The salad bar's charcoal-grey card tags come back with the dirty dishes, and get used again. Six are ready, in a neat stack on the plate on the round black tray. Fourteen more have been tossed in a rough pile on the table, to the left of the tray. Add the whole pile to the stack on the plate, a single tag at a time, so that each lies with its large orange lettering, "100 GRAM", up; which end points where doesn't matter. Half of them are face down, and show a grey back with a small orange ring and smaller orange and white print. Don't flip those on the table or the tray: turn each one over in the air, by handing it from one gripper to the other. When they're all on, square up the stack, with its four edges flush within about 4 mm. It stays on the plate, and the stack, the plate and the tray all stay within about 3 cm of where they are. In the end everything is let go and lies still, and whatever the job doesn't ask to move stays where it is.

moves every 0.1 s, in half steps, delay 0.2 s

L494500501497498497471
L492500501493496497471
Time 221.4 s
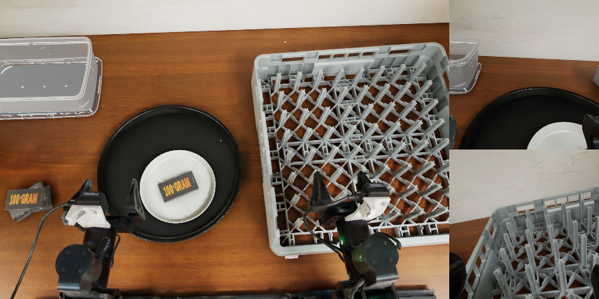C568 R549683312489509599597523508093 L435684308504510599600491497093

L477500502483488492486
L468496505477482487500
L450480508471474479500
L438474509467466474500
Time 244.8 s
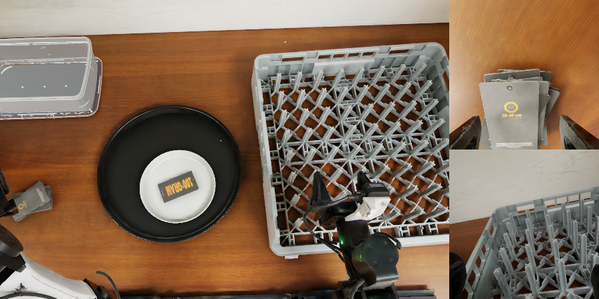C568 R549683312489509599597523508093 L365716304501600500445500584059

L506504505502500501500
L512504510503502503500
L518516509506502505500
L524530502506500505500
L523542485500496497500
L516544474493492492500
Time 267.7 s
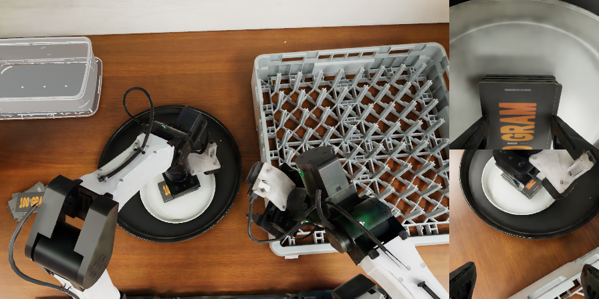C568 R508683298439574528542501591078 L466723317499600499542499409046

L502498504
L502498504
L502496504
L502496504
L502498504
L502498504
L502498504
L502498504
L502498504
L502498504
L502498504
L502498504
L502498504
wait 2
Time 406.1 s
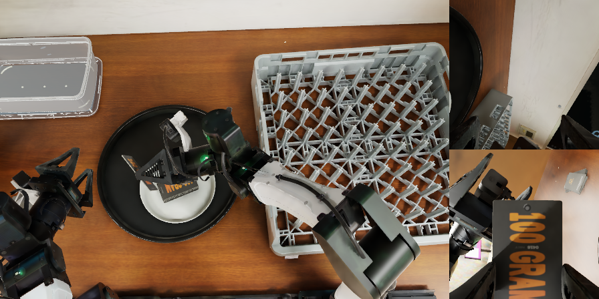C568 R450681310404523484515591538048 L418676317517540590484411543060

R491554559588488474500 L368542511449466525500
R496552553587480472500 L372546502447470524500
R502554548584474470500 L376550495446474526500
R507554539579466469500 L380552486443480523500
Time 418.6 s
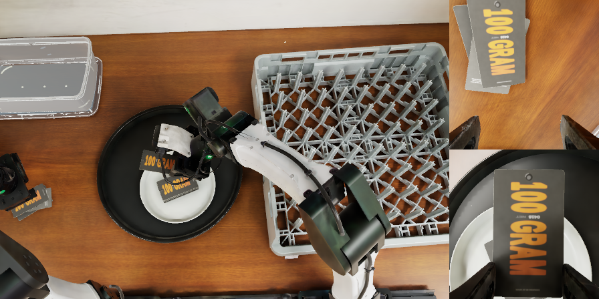C568 R464705322440580492499509600048 L373713313492598516451482585060

R518540499528440479500 L465550482477500497500
R504544495515452484500 L480542484483500496500
R493550489507462488500 L483536483485500496500
R492552494499478492500 L495528491489498494500
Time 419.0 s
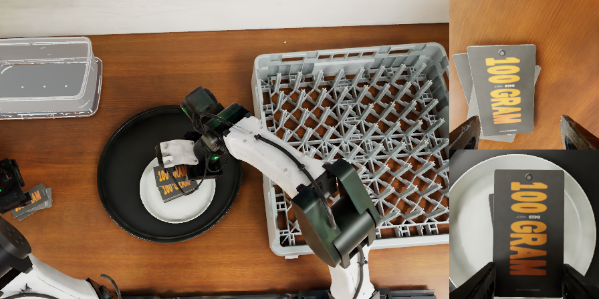C568 R469710320455589488470498595048 L369722311495600505450494587060

R494552498495488493500 L505526497492498491500
R495540503494496495500 L503518500493498492500
R495534503493498497500 L501514498494498495500
R492524504494500498500 L496508499
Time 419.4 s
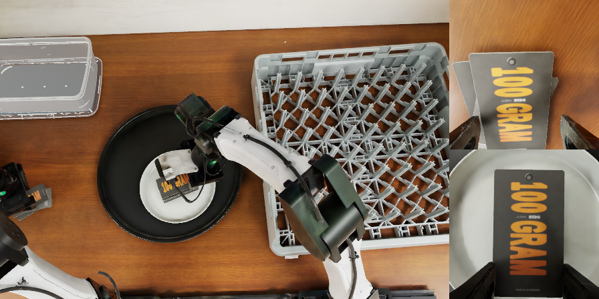C568 R470716318461591484460499592048 L370726310499600501450499587060

R491518505 L494504501
R491514505 L494504501
R489514504 L494504501
R489514504 L494502501
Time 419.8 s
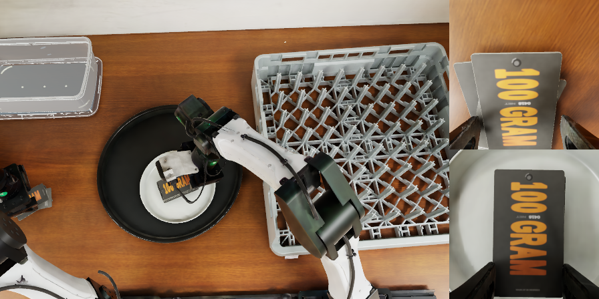C568 R470717318462591484460499592048 L371727309500600500450500587060

R489514504 L494502501
R493514502 L494502501
R496508499 L496502499
R496500499
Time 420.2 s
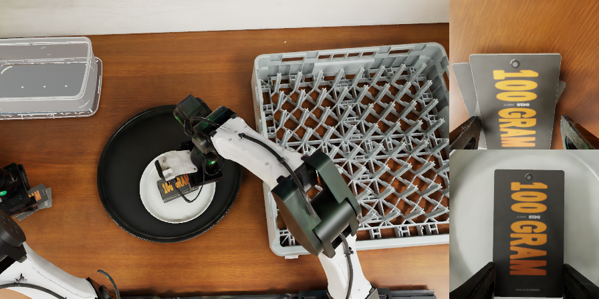C568 R469719319463591483460501592048 L370727310500600499450501587060

R496496499
R496498499
hold
hold
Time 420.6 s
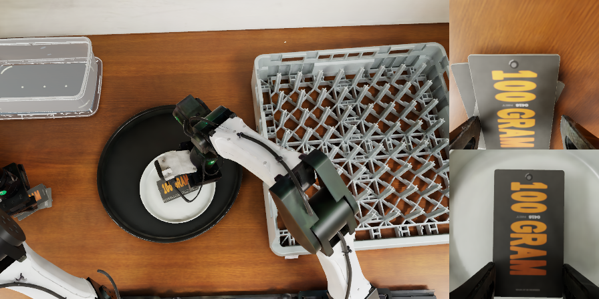C568 R469719319462591482460501592048 L370727310501600499450501586060

hold
hold
R500500500500500500519 L501500498500500500486
R502500501500500500519 L501500498500500500486
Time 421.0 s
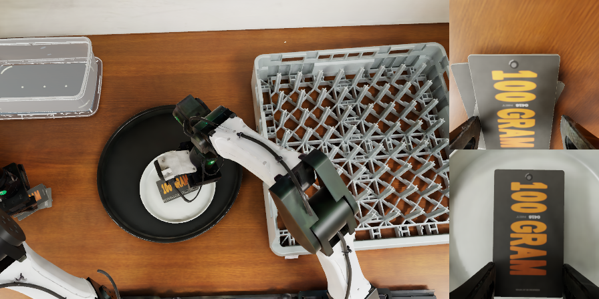C568 R469719319462591482460502592048 L370727310501600499450501586060

R500500500500500500510 L500500500500500500493
hold
hold
hold
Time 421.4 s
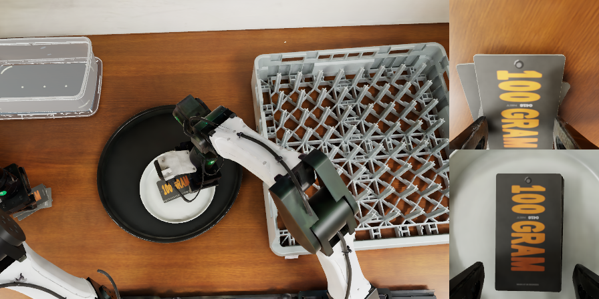C568 R469719319462590482460502592066 L371727309501600498450502586048

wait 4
R502492501502500501512 L499490502503500503500
R500482500503500503512 L499480502506500505500
R502456501507500508506 L503452505512504510500
R502430501513500513500 L508426509516510515500
R521394496515512517500 L542416524516542515500
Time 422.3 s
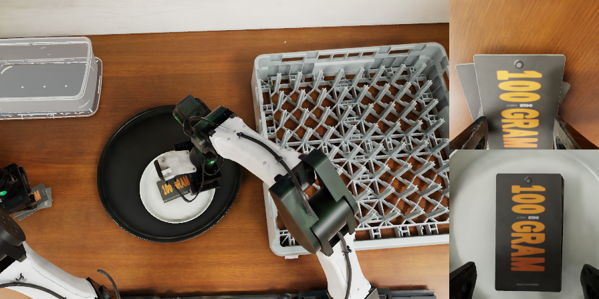C568 R468719319462590482460502592078 L370727310499600500450500586048

R543366488516524518500 L574422542513574516500
R570362477511540519500 L605442549504604514500
R590374475505552519500 L616458545500616513500
R609400467498562519500 L618464536497622513500
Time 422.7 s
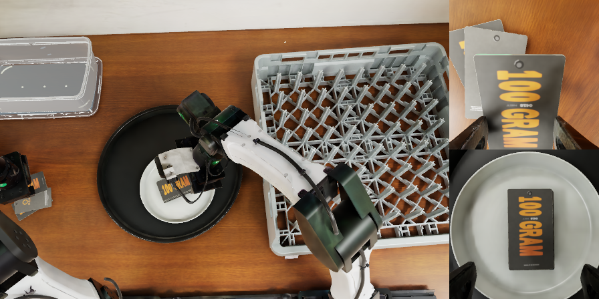C568 R472701316453588491467492594078 L378715318492599509476489596048

R615416456492568519500 L618466529497626513500
R618438443488572521500 L620468520499628514500
R617454438488576524500 L621470513497628516500
R603478442487570523500 L623474504497628516500
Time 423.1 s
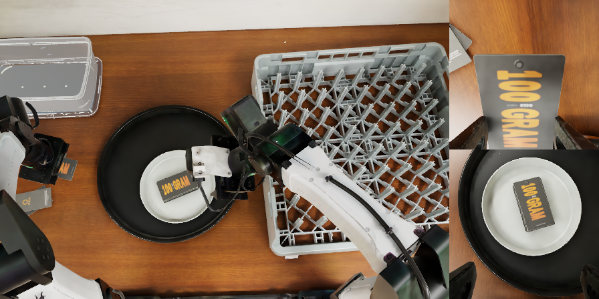C568 R489685309444582508499490599078 L397712327493599514538489592048

R590496449487564523500 L621474500497628516500
R565510468486550517500 L618478490497628516500
R549518478488540511500 L618480485497628516500
R530516491492526507500 L614482476497628516500
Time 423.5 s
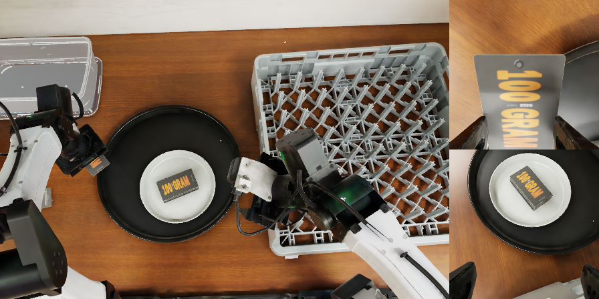C568 R503681299438575523531497595078 L417710331497599517586494550048

R524516496496518502500 L614482471499628517500
R520514501500512500500 L610486463500628516500
R517514501500510500500 L608486459500628516500
R516512503501508498500 L600490452500624516500
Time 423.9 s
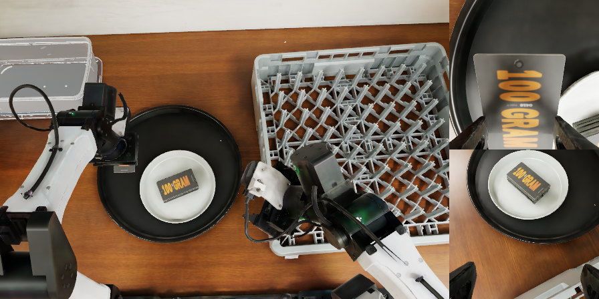C568 R505681298438574525539501592078 L437709329501599517599501487048

R515512504501508498500 L596494449499622514500
R515510504501506498500 L580498446497610513500
R515512504503506497500 L568502447497600513500
R512508502 L550514451494580511500
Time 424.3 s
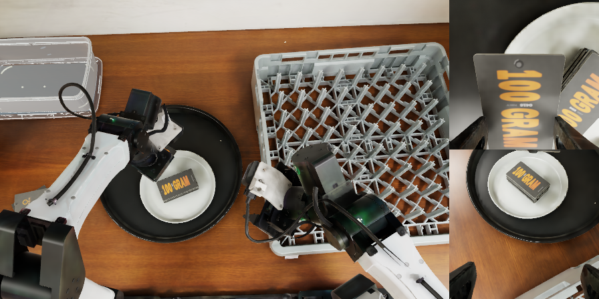C568 R506682298438574526540502592078 L455709324504599514574507433048

R507506501 L535524454488566511500
R504502501 L511536460484542510500
R503502503 L498546465480526509500
L492540468481514508500
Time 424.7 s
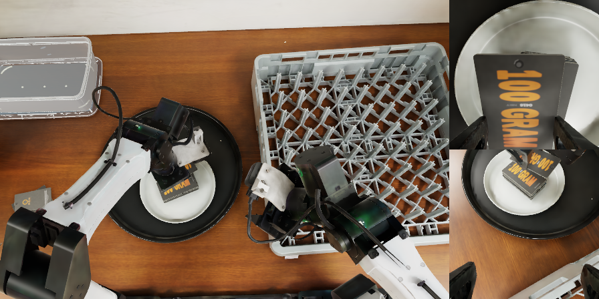C568 R507683298439574527542501591078 L462712320504599510546507412048

L494532469484510507500
L494522472486508504500
L494516475489508504500
L496510476493506502500
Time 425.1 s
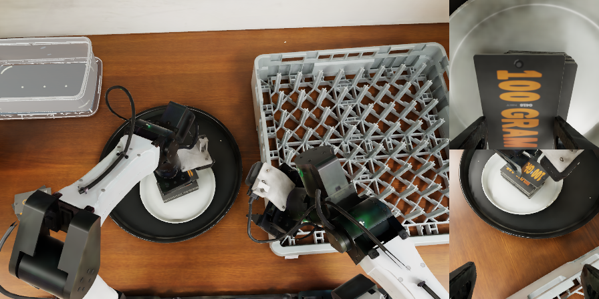C568 R508683298439575528542500591078 L462717319501600503543503410048

L495506478493506502500
L496504476493506502500
L495504478493506502500
L496504479494506501500
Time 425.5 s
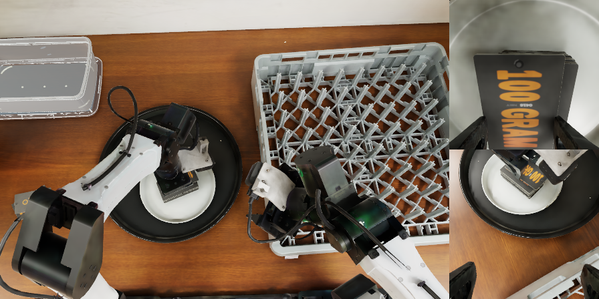C568 R508683298439575528542500591078 L462718318500600502542502409048

L496504479494506501500
L497502482494504501500
L499498489
L502496494
L503496497
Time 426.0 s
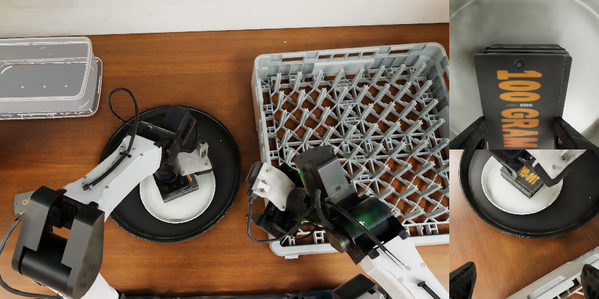C568 R508683298439575528542500591078 L461719316499600500541500409048

L503496497
L503494500
L503494500
L502494501
L502494501
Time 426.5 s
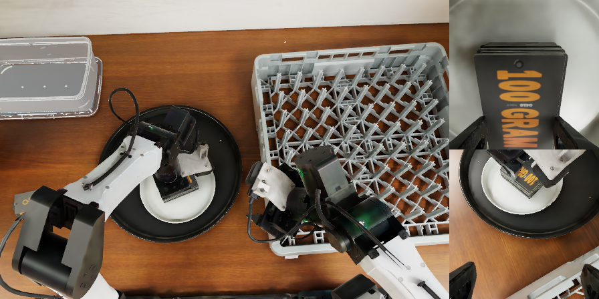C568 R508683298439575528542500591078 L461719316499600499540499408048

L502496501
hold
hold
hold
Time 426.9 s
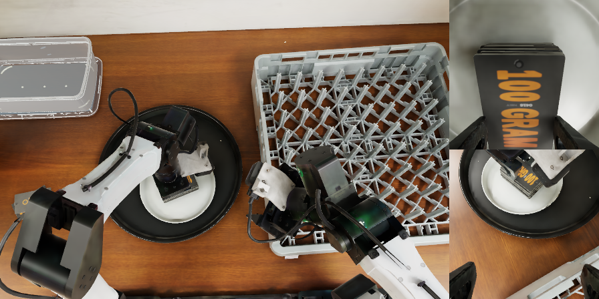C568 R508683298439575528542500591078 L461719316500600500540500408048

hold
L499500502500500500512
L497500500500500500512
L499490502504500498507
L499478502508500496500
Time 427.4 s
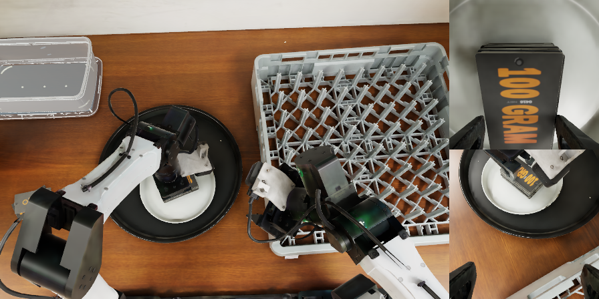C568 R508683298439575528542500591078 L461719316500600500540500408059

L492454507516494493500
L487438510522486492500
L456446526520452491500
L420462541513418490500
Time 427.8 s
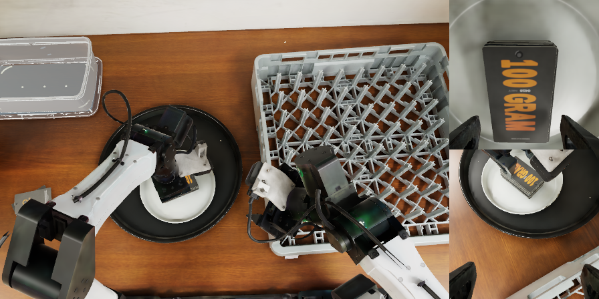C568 R508683298439575528542500591078 L461712316503600507541505409060

L390486547504390488500
L383494549501378486500
L377494547504370485500
L376494549504368485500
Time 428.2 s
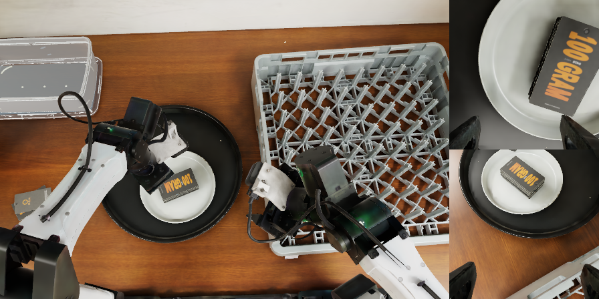C568 R508683298439575528542501591078 L446707321503599514578507437060

L373496546507366485500
L367500544507366485500
L362506530505366484500
L357508524506366487500
